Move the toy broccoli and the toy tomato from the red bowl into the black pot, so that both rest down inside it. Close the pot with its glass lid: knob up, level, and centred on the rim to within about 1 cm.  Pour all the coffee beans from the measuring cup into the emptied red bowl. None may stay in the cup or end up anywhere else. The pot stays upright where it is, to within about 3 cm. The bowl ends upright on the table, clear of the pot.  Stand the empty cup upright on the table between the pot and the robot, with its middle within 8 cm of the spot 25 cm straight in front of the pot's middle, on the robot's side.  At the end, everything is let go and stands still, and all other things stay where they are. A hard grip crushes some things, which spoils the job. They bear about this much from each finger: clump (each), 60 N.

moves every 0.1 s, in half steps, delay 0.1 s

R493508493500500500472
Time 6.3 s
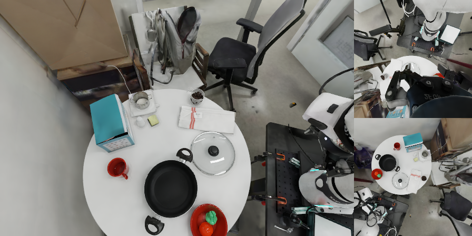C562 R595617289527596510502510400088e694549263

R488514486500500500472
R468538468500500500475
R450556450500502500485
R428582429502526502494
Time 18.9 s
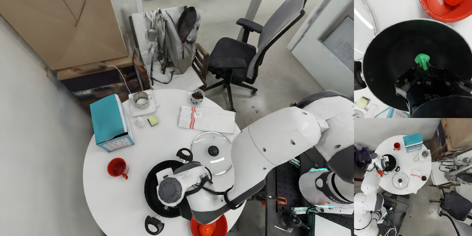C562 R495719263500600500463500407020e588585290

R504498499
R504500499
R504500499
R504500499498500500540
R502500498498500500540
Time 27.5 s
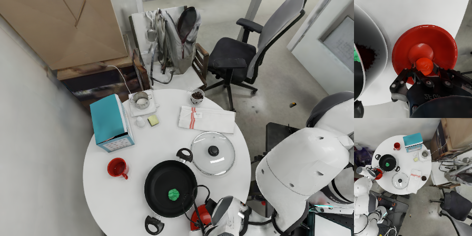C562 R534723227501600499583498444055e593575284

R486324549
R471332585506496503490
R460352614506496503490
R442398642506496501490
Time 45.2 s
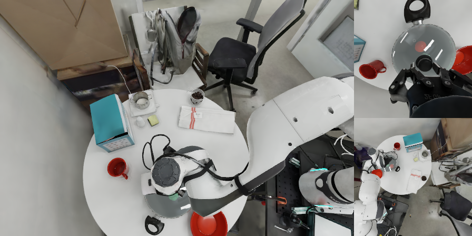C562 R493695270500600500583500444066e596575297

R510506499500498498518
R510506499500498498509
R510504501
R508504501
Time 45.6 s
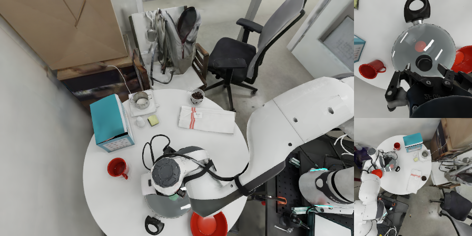C562 R493695270500600500583500444088e596575297

R506502501
R506502503
R504500502
hold
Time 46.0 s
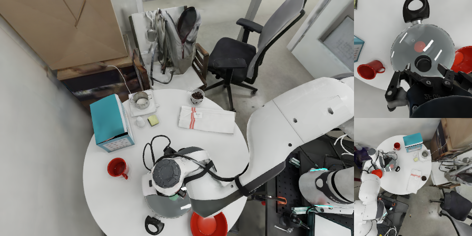C562 R494696270500600500583500444088e596575297

hold
R501486504
R502472502
R503436510504500499500
R506404515506500497500
R517394544511498491500
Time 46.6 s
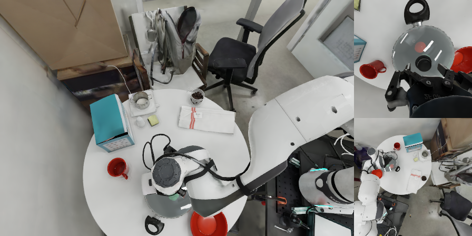C562 R494692271500600501583501444088e598573296

R524398569513498490500
R533428611518498484500
R539458642523498481500
R542482664529498477500
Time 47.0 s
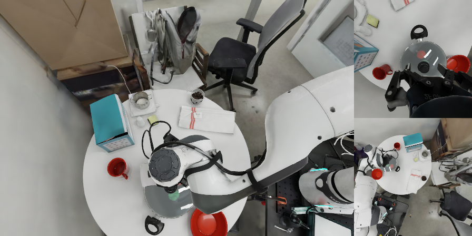C562 R498678286506599512583502445088e603567295

R541494674535498476500
R541498676539496475500
R539496674542494473500
R535494672544494471500
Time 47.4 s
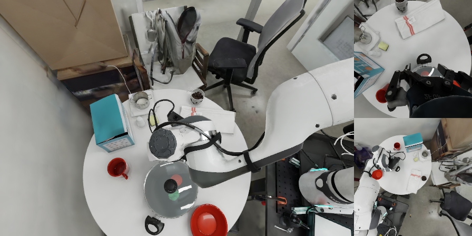C562 R507678314518593532584502446088e604567296

R532494669546494469500
R528500669546496469500
R524506668546496469500
R523510670544496469500
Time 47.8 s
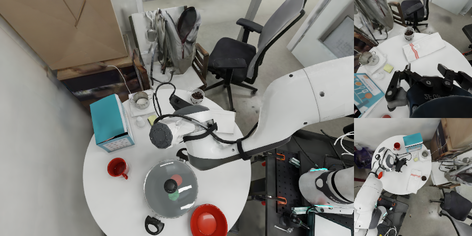C562 R515676342530578554586503449088e601569297

R523514672542496471500
R523530670542496471500
R522546666540496473500
R518586645537498474500
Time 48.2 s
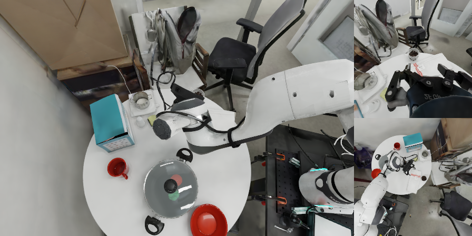C562 R522677369538559571587502451088e596577299

R513618626535498476500
R503644589531498480500
R494658562528500485500
R486646533519500492500
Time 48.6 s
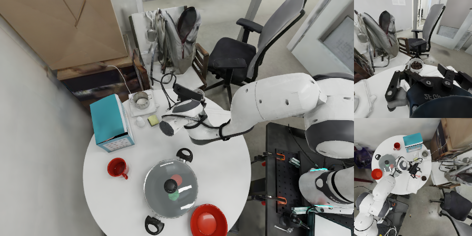C562 R527693386543543579588498453088e590591303

R480628518515502496500
R479592509510502501500
R479564507508502503500
R481538504506502503500
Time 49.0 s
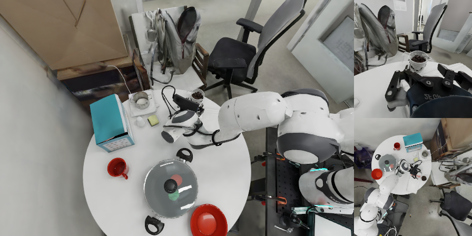C562 R527709388543538582589498454088e585605303

R484522502
R486516500
R488514499
R490516497
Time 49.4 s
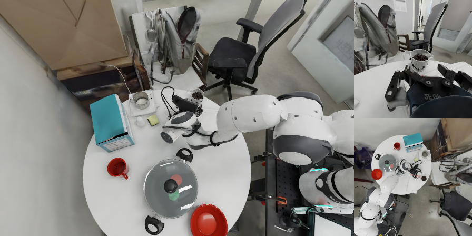C562 R526710389543538582589499454088e584608303

R494516497
R496514498
R498508498
hold
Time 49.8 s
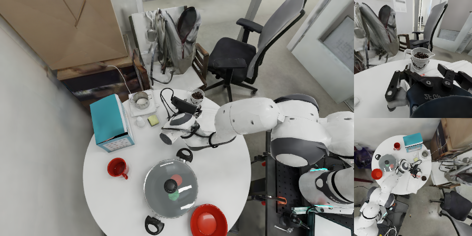C562 R525712389543537582589499454088e584611303

hold
R502496500
R502496500
R504498499
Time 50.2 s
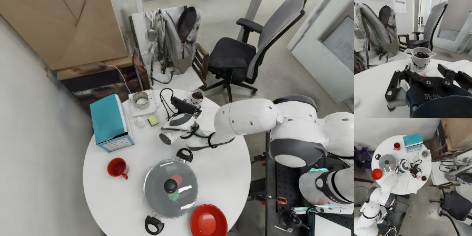C562 R524712389543537582588500453088e584612303

R504500499
R504500497
R504500497
R504500497
R504500497
R504498499
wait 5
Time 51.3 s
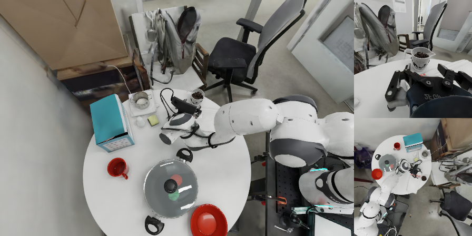C562 R525712389544537582588500453088e584612303

hold
hold
hold
hold
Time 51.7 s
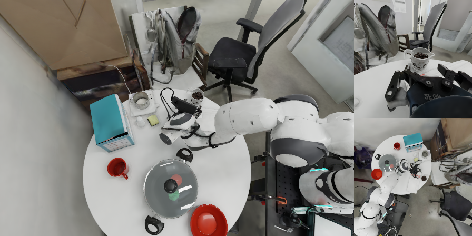C562 R525711389544537582588499453088e584611303

R498504500
R498504500
R503508512
R507514525
R517522544
R523530561
R521532561
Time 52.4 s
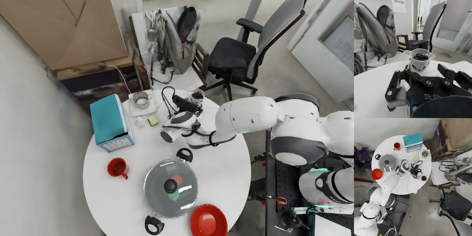C562 R527712392545537581588499452088e584611304

R517532557
R510528548
R503524543
R499520538502494500500
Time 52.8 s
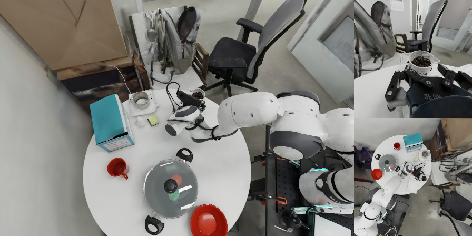C562 R533715400546538580587500451088e586612308

R498520536502494498500
R493518527502494498500
R487516521502494498500
R484514516502494498500
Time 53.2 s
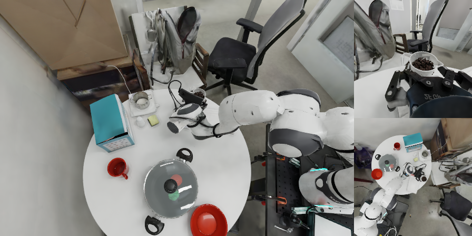C562 R535716403546539580587500451088e587613309

R482512514502494498500
R480512514502494498500
R480512514502494498500
R482510512502494498500
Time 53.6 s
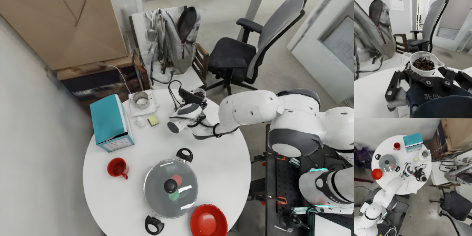C562 R534716403545538581587500451088e587614309

R487508508
R491504507
R496498503
R498496502
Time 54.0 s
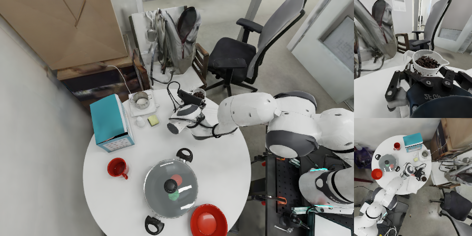C562 R533718404544537582588500453088e586616309

R500496500
R502496500
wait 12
R506498501
R510500501
R512500503
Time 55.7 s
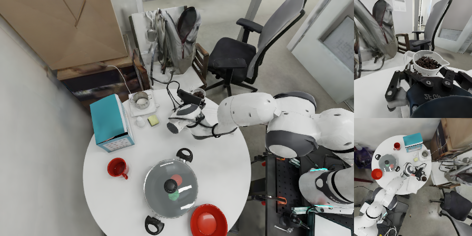C562 R532717405544537582588500453088e586616310

R514502504
R510502503
R508500501
hold
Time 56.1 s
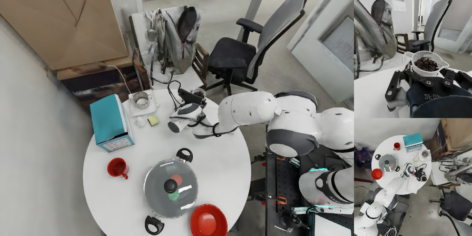C562 R534718405544537582588499453088e587616310

hold
hold
hold
hold
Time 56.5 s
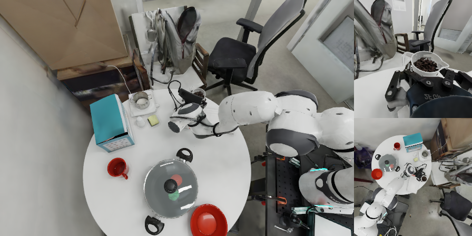C562 R534718405544538582588499453088e587615310

hold
hold
hold
hold
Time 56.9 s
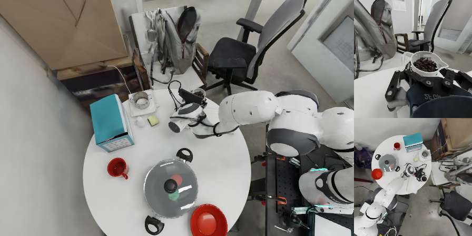C562 R534718405544538582588499453088e587615310

hold
hold
hold
R498500500500500500460
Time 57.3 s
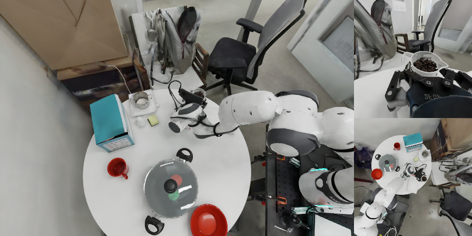C562 R534718405544537582588500453088e587615310

R498500500500500500460
R498500500500500500460
R498500500500500500460
R498500500500500500460
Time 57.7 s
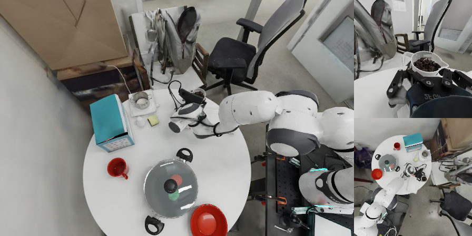C562 R534718405544537582588500453077e587615310

R498500500500500500460
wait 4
R498490500
R498478500
R500444498
R502414496
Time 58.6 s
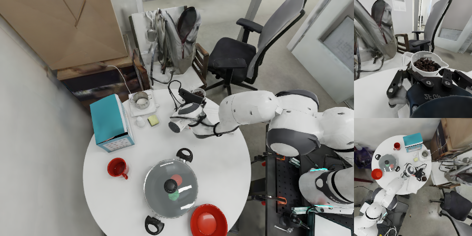C562 R534717405543538582588500453077e587613310

R506376481
R513348463
R523348426499492496490
R533358393497486494490
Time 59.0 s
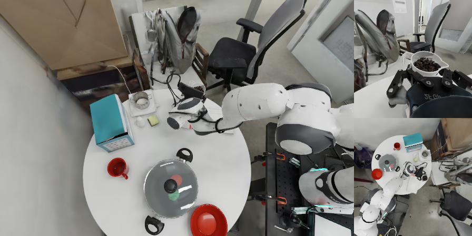C562 R531699404541538583589503455077e589600307

R544394354497478492490
R551422331499470494490
R555454317499464496490
R557474316498460498490
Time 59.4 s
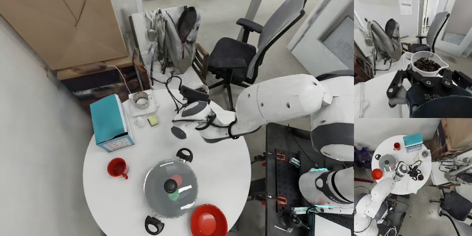C562 R533687383531537587594500466077e594580298

R557482318498456498490
R554482323500454500490
R550480325500452500490
R543478328500450500490
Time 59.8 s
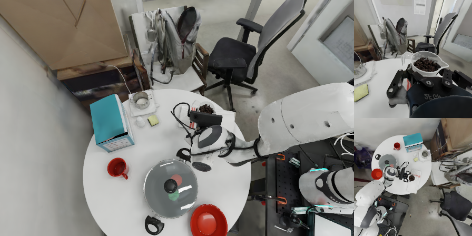C562 R538687356511538592599499488077e601566287

R537476327500448502490
R533476331500448502490
R529476330502446502490
R525476332502446502490
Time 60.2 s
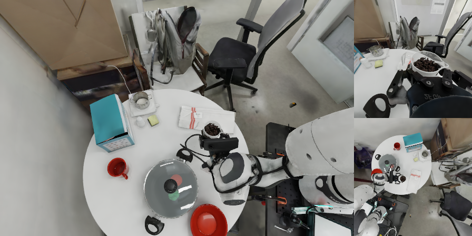C562 R542687329487539591599499515077e608558277

R519476331502446502490
R513474332502446502490
R506474334501448506490
R502474333499450510490
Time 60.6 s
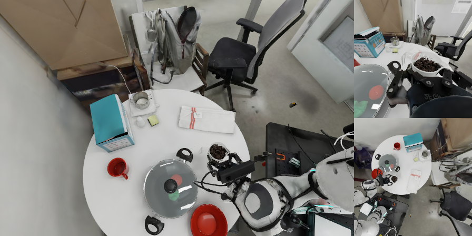C562 R544687306465539585592499538077e614553270

R496476334491456521490
R492476334484464532490
R484476333475472541490
R480478332466478548490
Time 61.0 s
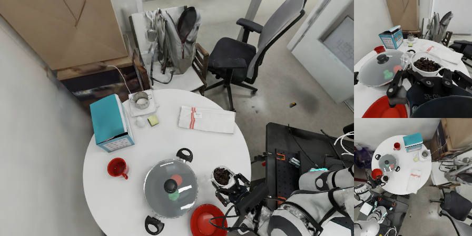C562 R545687279444541572582511557077e619551263

R466482335457484551490
R454486335453490553490
R431494340447496552490
R415506340446500550490
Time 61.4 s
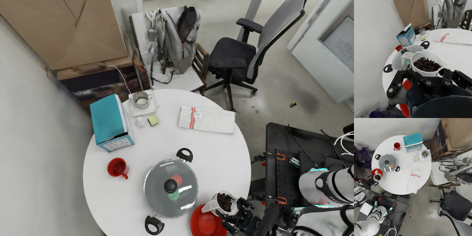C562 R541685251427540555568546557077e619552257

R401522351446508544490
R396534362449512538490
R400546383458516531490
R406554400465518526490
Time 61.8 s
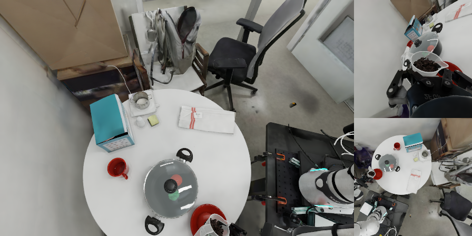C562 R531686233421539547559569541077e614556253

R428566429473516519490
R446574449480514516490
R463566471488510513490
R472552484493508511490
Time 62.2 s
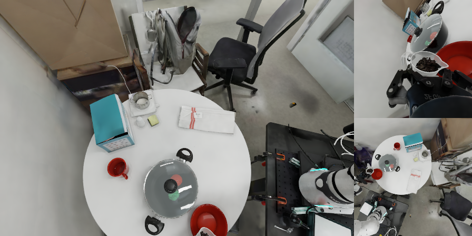C562 R523696222421540546555579525077e603566249

R477530491497506508490
R479512493499504508490
R481500494501504506490
R481494494503502506490
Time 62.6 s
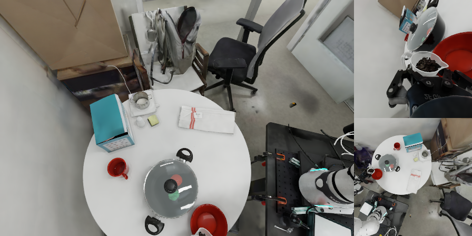C562 R522700222421541547555580523077e600570247

R483494494503502506490
R485494494503502506490
R489498495
R492502497
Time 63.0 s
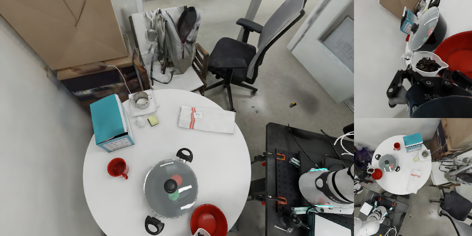C562 R521699221421538547553582523077e599571247

R496502500
hold
hold
hold
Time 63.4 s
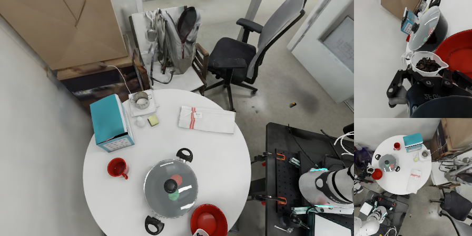C562 R520700221421538548553582523077e599572246

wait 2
R500498504491504505490
R499498506482508512490
R499502512469514522490
R498506516460518529490
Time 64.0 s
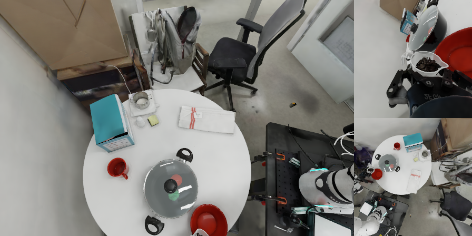C562 R520699221420537548549586515077e598572246

R500512520456520533490
R503514525455520535490
R507512523458520531490
R511506524462518530490
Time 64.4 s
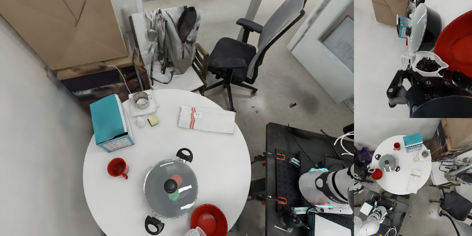C562 R519701224419533548533594491077e597574246

R511502522465514526490
R512500520467512524490
R514500520469512524490
R513500522471512523490
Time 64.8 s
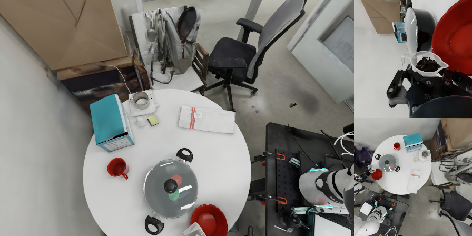C562 R519701226418531549519594472077e597575246

R516502520471512523490
R516502520471512523490
R518504518469510522490
R518504518469510522490
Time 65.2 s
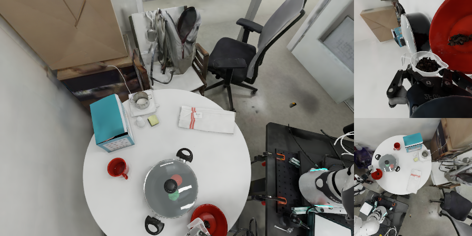C562 R520700228418527550505590458077e596575246

R518506518469510522490
R518506518469510522490
R520508519469510520490
R520510519469510520490
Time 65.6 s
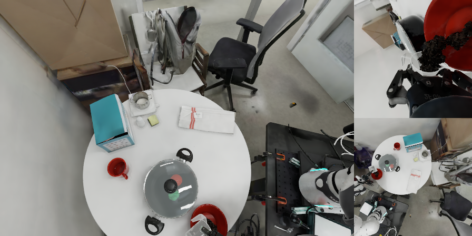C562 R522701229417525550491582444077e596576246

R520510519472508517490
R518512516476508513490
R515510512485504508490
R513508510492502503490
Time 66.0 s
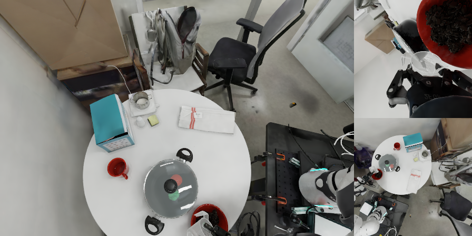C562 R523701231417523550481573435077e595577246

R511506507
R511506507
R511506507
R511506507
